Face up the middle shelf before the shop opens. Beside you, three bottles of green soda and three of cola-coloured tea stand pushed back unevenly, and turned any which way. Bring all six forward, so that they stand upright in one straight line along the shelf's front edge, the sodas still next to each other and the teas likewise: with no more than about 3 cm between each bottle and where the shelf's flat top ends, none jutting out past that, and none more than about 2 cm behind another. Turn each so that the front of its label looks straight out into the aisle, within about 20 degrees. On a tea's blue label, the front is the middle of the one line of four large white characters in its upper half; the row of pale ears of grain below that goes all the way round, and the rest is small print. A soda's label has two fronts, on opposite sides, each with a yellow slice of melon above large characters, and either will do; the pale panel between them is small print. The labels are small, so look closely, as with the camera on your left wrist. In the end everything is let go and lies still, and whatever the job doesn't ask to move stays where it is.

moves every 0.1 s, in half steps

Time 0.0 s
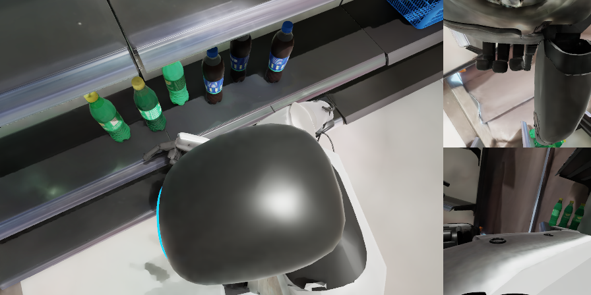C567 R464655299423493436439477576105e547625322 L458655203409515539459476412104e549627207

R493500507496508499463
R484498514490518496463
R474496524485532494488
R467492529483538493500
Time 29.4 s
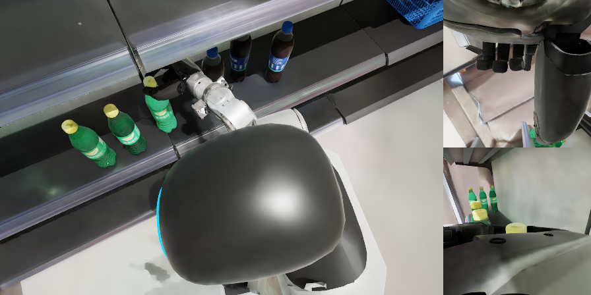C567 R453637353400506497497505600027e528640304 L458655203409515539459476412104e549627207

R508470475506482511490
R511472481507488509490
R513474484509492509490
R512472490509494507490
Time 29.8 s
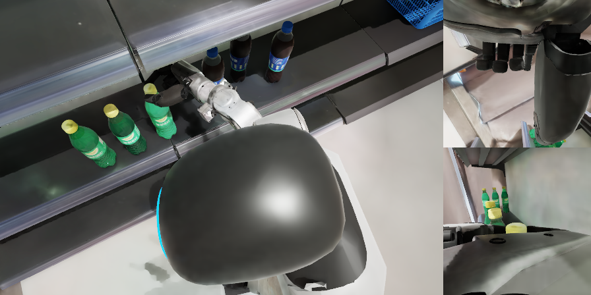C567 R454637348401504488488505599027e532639303 L458655203409515539459476412104e549627207

R511474492509496507490
R509474491507494507490
R509476493507496507490
R509474493507494507490
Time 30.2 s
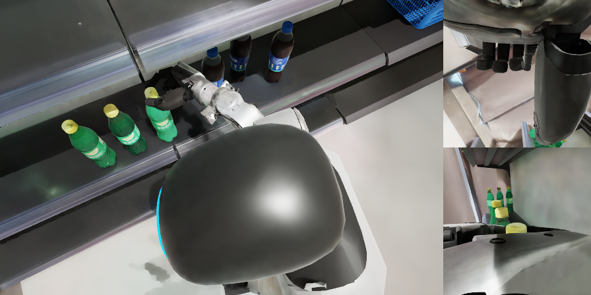C567 R455637345401504485485505599027e534639302 L458655203409515539459476412104e549627207

R509474497507496507490
R508474501507498507490
R507476507507502507490
R507474509507502507490
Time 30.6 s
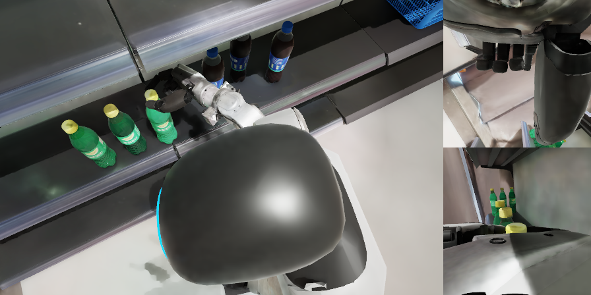C567 R455637344402503483483505598027e535639301 L458655203409515539459476412104e549627207

R506474511507502505490e509496507
R506476511507502505490
R505478509507502505490
R503480509507502505490
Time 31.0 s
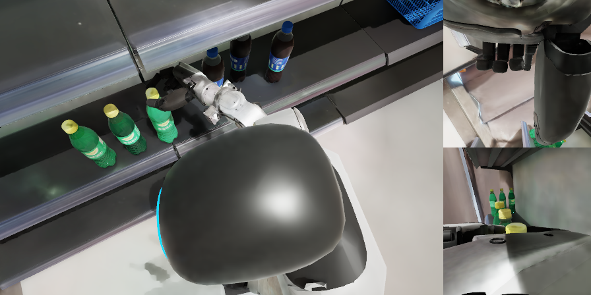C567 R456636345401503483483505598027e536639302 L458655203409515539459476412104e549627207

R501484506505502505490
R500492502
hold
hold
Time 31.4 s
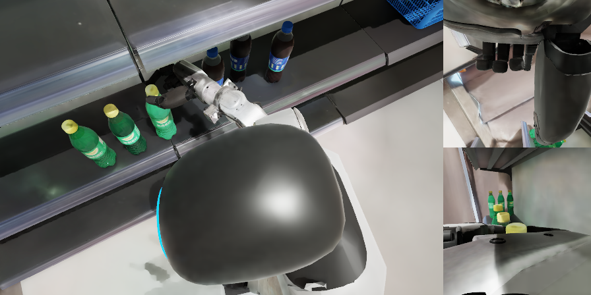C567 R456634345401501484484502599027e536639302 L458655203409515539459476412104e549627207

hold
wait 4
R502508502
R502514502
R500522502
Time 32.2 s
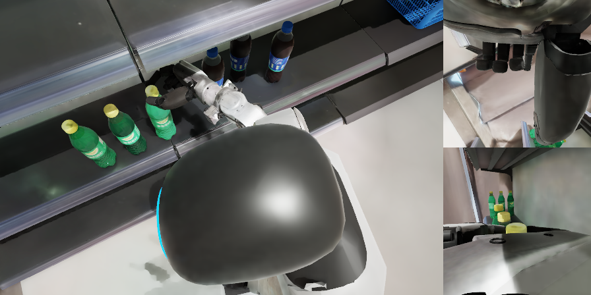C567 R456634345401500484484501599027e537638301 L458655203409515539459476412104e549627207

R500526502
R499518504500500498533
R501510504500500498533
R503510505499500496519
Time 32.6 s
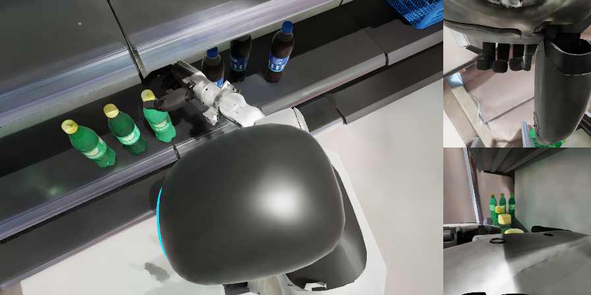C567 R455634345402498482482498598047e537638300 L458655203409515539459476412104e549627207

R507528505493502491506
R507528505493502491500
R508530503491504491500
R508526503493502493500
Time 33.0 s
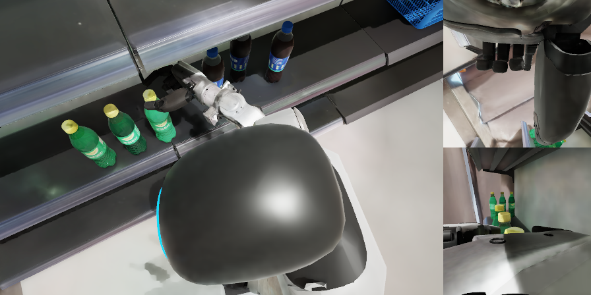C567 R455635345402499483483500598048e537639300 L458655203409515539459476412104e549627207

R496494512496510497517
R483460518499516504517
R478448539503526507509
R479456555504532503500
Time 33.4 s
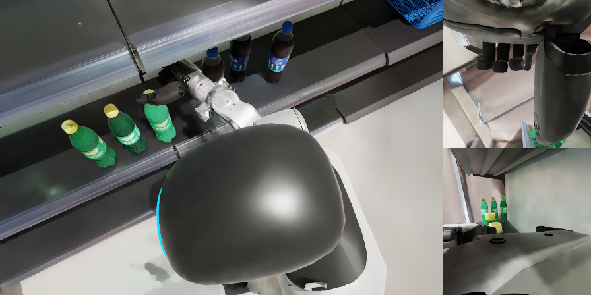C567 R452629349400496493493499600061e529640303 L458655203409515539459476412104e549627207

R483474558502530500500
R485486558499536496500
R487502559495542491500
R496508552494546489500
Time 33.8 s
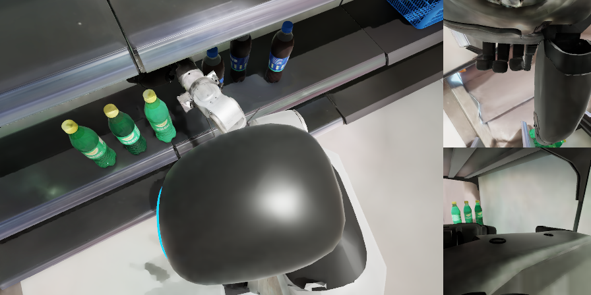C567 R449625360401496515515500599061e516640306 L458655203409515539459476412104e549627207

R508514542492546487500
R521512532492546487500
R530504525494546489500
R542504517496546489500
